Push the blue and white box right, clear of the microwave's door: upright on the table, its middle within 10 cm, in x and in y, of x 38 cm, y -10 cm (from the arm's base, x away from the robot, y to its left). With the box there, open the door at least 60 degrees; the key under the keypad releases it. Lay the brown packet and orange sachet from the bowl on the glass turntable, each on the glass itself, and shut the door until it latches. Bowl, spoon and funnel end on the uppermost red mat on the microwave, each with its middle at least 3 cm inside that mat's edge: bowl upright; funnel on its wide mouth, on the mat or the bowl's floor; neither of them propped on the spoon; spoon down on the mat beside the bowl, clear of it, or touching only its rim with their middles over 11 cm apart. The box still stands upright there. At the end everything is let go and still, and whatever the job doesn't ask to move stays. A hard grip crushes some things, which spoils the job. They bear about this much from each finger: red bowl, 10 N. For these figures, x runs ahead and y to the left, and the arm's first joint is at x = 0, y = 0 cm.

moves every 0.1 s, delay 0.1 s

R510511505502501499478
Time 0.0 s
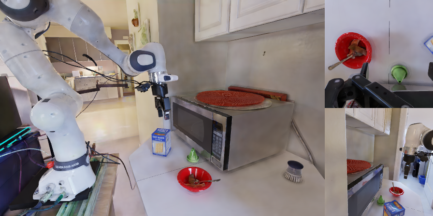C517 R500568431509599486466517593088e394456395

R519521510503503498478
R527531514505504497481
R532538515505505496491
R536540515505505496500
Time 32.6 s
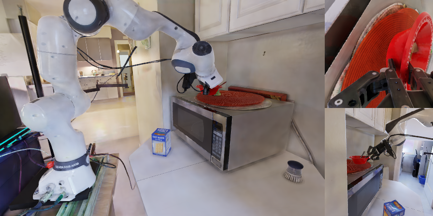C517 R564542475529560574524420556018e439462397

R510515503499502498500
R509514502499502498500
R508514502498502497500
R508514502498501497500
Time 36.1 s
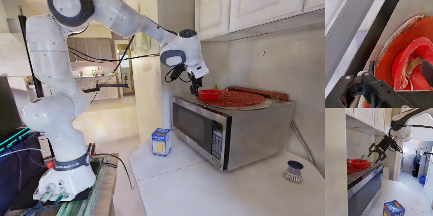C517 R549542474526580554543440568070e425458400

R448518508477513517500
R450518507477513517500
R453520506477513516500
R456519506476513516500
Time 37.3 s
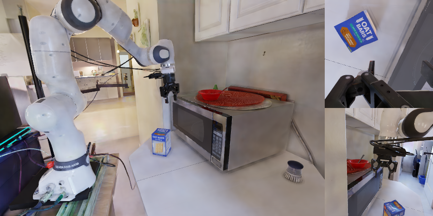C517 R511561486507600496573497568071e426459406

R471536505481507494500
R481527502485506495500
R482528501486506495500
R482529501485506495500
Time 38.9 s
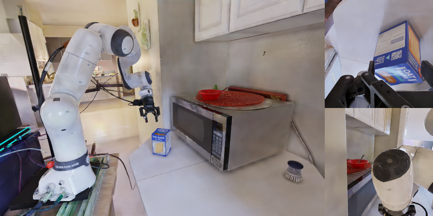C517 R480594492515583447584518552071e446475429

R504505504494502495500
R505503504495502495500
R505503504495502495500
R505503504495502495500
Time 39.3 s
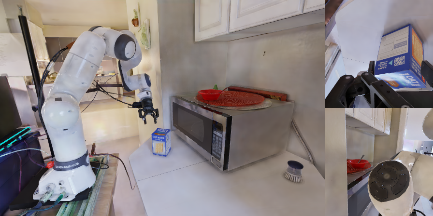C517 R478597493515581443585519550071e447478432

R506502503496501495500e498509514
R508500503497501495500e498507511
R508498502497501496500
R508496502498501496500
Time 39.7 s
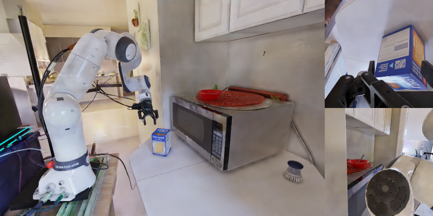C517 R477599493516579441585519549071e447480435

R508496502498501497500
R507496501498502497500
R507497501499501497500
R505499501
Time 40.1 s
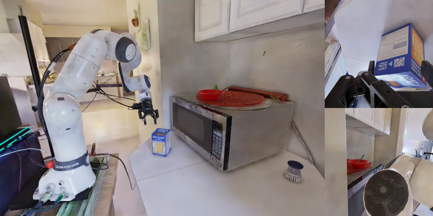C517 R478598494517578440586518548071e446480436

R503500501
hold
hold
hold
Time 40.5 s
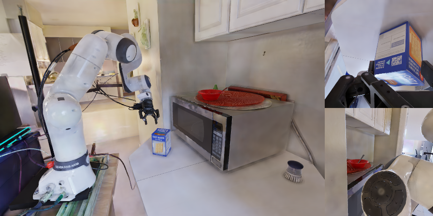C517 R479598494518578440586517548071e447481436

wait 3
R503514498
R506528497
R508542496
R507541497
R508545499
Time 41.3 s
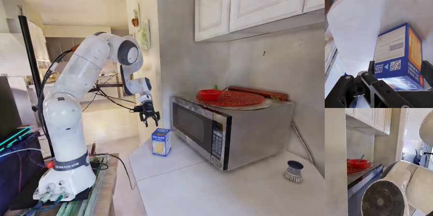C517 R481603493519577439586517548071e448484438

R508546500e506520515
R510549502e504521517
R508539503
R510538498
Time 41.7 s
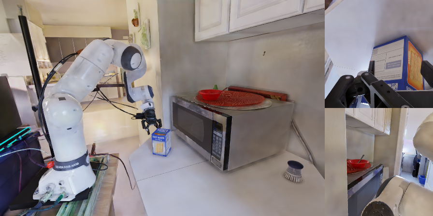C517 R483616491518576438586517547071e451489441

R513538494
R513532493
R515524485
R515514480e499494496
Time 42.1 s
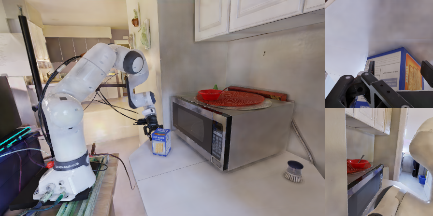C517 R486626488519576438586517548071e453494443

R517507473503501501500e498487490
R518503465503501502500
R514498457502503502500
R511495452503506503500
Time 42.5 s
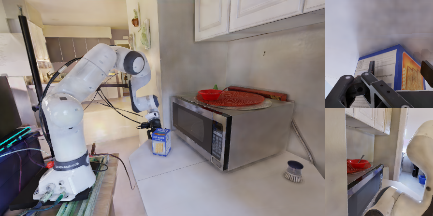C517 R493630482519576437588516545071e455494442

R508494452503507503500
R504494448503509503500e495472476
R499495444503511503500e493471476
R494495447503510503500
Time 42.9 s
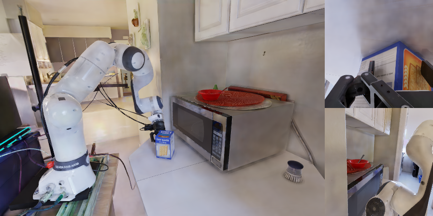C517 R498630471515576436591515539071e456491438

R489494445503511503500
R486494444503512503500
R484495447503512503500
R484495445503512502500
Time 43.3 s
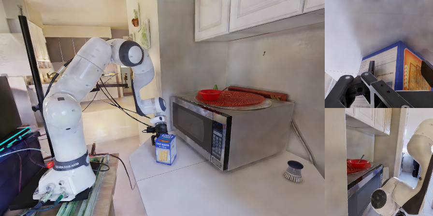C517 R499629458509576435594516531071e456487434

R483496443504513502500e488474478
R483496447504512502500e486475481
R483495446504513502500
R482494446503513502500
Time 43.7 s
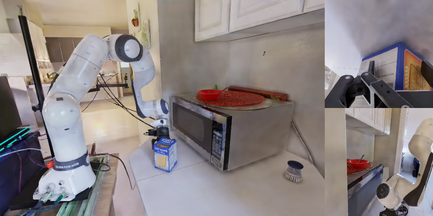C517 R499630444502576435596516521071e455483430

R481494451503511502500
R481495450504512502500
R481496448504513502500
R482496451504513501500e489481480
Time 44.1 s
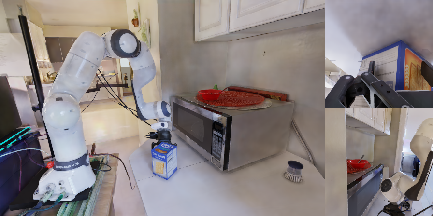C517 R498629431496575434598516512071e455480426

R482496449504513501500e489481480
R482496451504513501500
R481496455504511501500
R482496468505509502500
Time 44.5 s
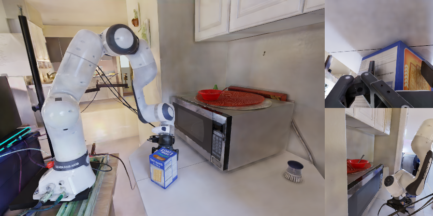C517 R498629417489575435599516501071e454478422

R482496473505508502500
R483496476505507502500
R483497477505507502500
R483497479505506502500e490488491
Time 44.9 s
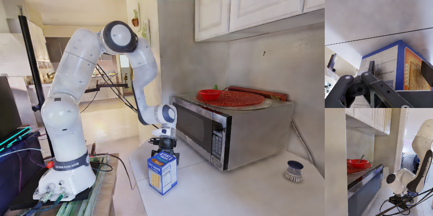C517 R497629410485575436599515495071e454477419

R484497481505506502500e490489492
R484497484505505502500
R484497486504504502500
R484497488504504502500
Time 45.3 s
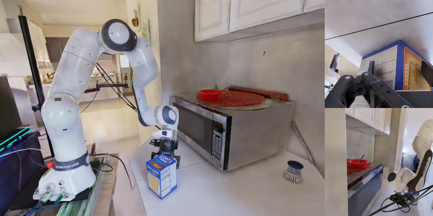C517 R496629405483576437598515491071e454476419

R484497488504504502500
R485497490505503502500
R485497492505503502500
R485497495505502502500
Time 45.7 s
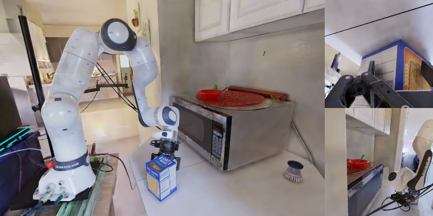C517 R496629403482575437598515489071e454476418

R485497496505502502500
R486497497505502502500
R486497497505502502500
R486497497504501502500
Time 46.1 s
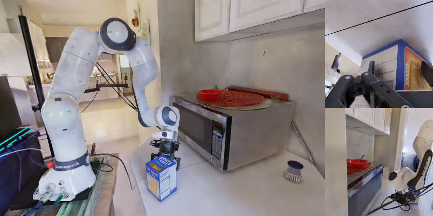C517 R496629402481576438598515488071e454475418

R488497497503501502500
R492498499
R496500500e497499502
hold
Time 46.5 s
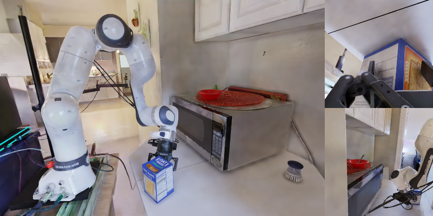C517 R492628401479578441598517488071e452473416

R502502500
R503502501
R503501501
R503502501
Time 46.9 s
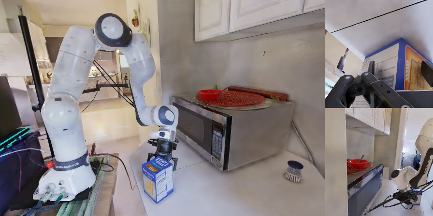C517 R492628401478578441598518488071e451473416

R503502501
R502502501
R502502501
R502502501
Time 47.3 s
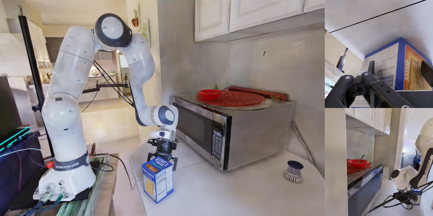C517 R492628401479578441598517488071e451473416

R502502501
R502502501
R502502501
R502501501
R502501501
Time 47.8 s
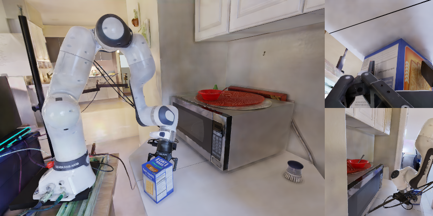C517 R492628401479578441598518488071e451473417

hold
hold
hold
hold
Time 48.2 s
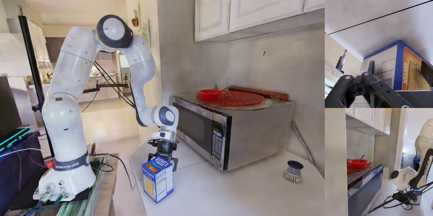C517 R493628401479578441598517488071e452474417

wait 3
R502492513
R504486526
R506479538
R505480532
R511480528503503498460
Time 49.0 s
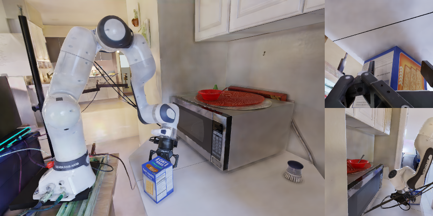C517 R494626410479578441598517488071e451474418

R517482522508508495460
R525483517513512493460
R531484515517515491460
R536487513519516490460
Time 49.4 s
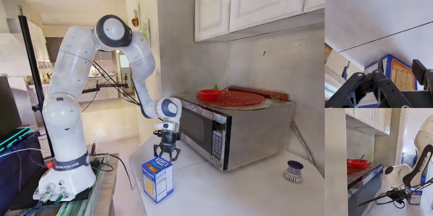C517 R499623417479583449597514481043e450473418

R538488510520516490462
R539490509520515490472
R539492508521515490482
R538493506520515490492
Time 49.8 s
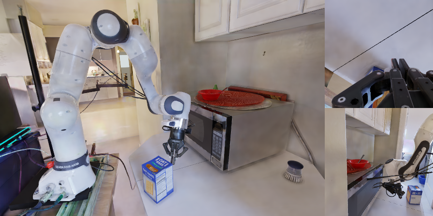C517 R510621422480593470594509467004e450471413

R536494504520516490500
R531495502520516490500
R526495501520516491500
R522496499519516491500
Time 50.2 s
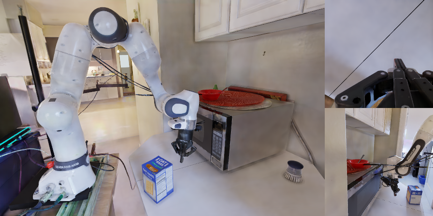C517 R521621424486599492588509453000e452471407

R519497497519517491500
R517498495519517491500
R516499493518517491500
R517499492518517491500
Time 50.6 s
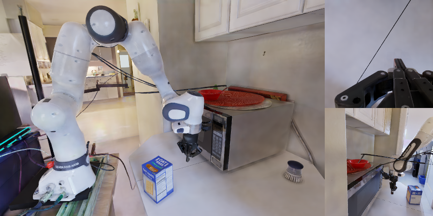C517 R529620425495599514578513439000e453471402

R518501491518517491500
R519502490518517491500
R520503489517517491500e511508473
R521504488517517491500e512510471
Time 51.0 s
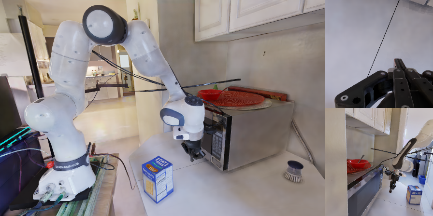C517 R534620424507594534567520429000e455472394

R523503489517517491500
R527503491517517491500
R529503490517517491500
R523504491512512494500
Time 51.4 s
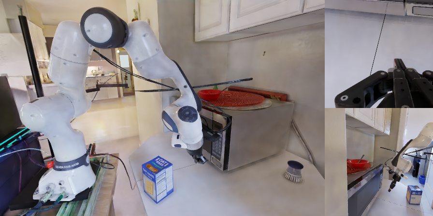C517 R539620423522585548556530422000e458474387

R521504491511511494500
R519503493511511495500
R518501496511511494500
R514501495508507496500
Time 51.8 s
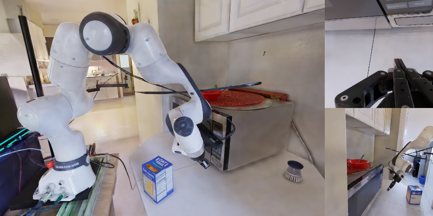C517 R545621421533577554547536420000e461478380

R513500495508506496500
R513500495508506496500
R513499495509507496500
R513500494509508496500
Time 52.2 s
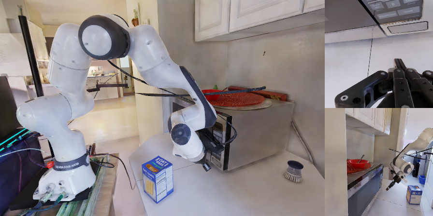C517 R548621421539572557543541419000e463480376

R512500493508507496500
R509501494505505497500
R506500495503503498500
R503500497
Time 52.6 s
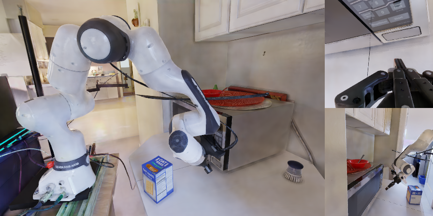C517 R550622420545567559539545420000e464482374

R502499498
R502498497
R501499496
R501499496
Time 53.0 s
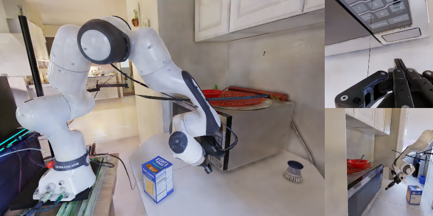C517 R551621420546566559539546420000e464482373

R500500497
hold
hold
hold
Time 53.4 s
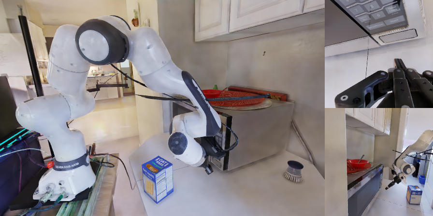C517 R551621419546566559538546420000e464482372

hold
hold
hold
hold
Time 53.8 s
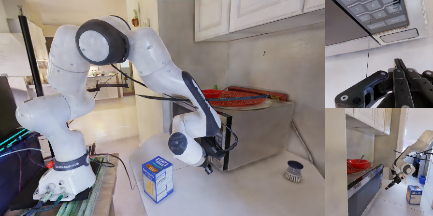C517 R551621419546565560539546420000e464483372

hold
R510503503
R518506506
R524509508
R524512509
R520513507
R516512505498499502500
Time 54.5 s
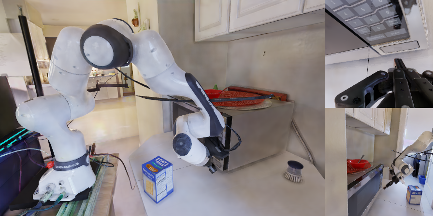C517 R557621421548563561539547421000e466485372

R514510503497499502500
R512509502497499503500
R512507502497500503500
R511507502497500503500
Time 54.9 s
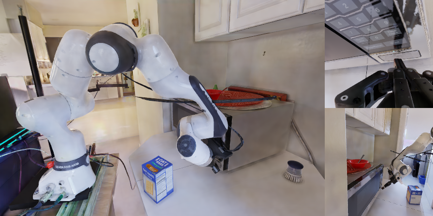C517 R560623423548563561540547421000e468488372

R511507502497500503500
R509507501497500503500
R508506501497500503500
R508505500498500503500
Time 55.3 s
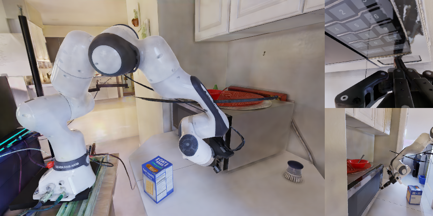C517 R562623424548563561540546421000e469489372

R507505500498500503500
R507505500498500503500
R506504500498500502500
R506504500
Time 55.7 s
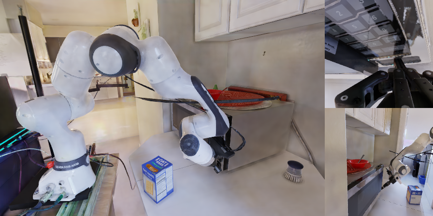C517 R562624424547564561540546421000e470489372

R505502500
R503501500
hold
R502499500
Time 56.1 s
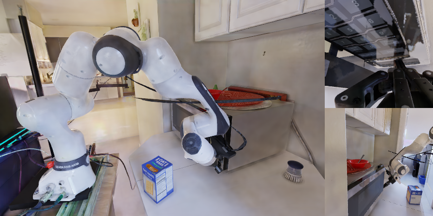C517 R563625424546566560539545420000e471490374

R502499500
R502499500
R502499500
R502499500
R502499500
R502499500
R502498500
R489487489499499500500
R477475478498497500500
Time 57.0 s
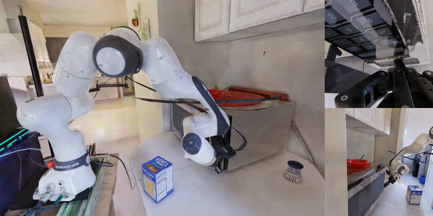C517 R563625424546566560539545420000e470490374

R474460478494491498500
R472447481490485497500
R471438489488481497500
R470434497486479498500
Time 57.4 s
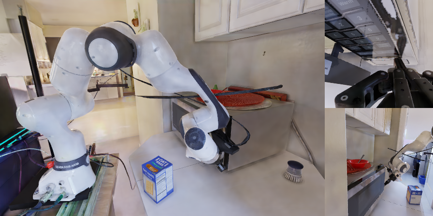C517 R564617418543568559547539421000e466484374

R465437499484478499500
R464440500484478499500
R463442499484477499500
R463445497484478500500
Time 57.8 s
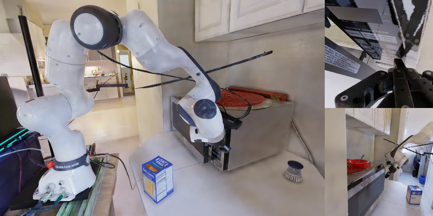C517 R563599419534575557565524428000e456473380

R463447495483478500500
R463450493483478500500
R463453493483478500500
R464455493483478500500
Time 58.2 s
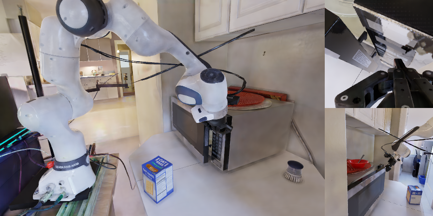C517 R561581420526582550581510442000e445465386

R468458495484479500500
R471461496484479500500
R475465497484478500500
R477469498484478500500
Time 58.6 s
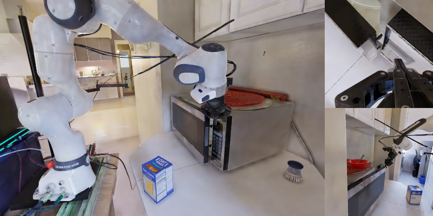C517 R558567420520589541592498460000e437461390

R482467505484478501500
R486463512484478501500
R492471523484478501500
R497480531484478500500
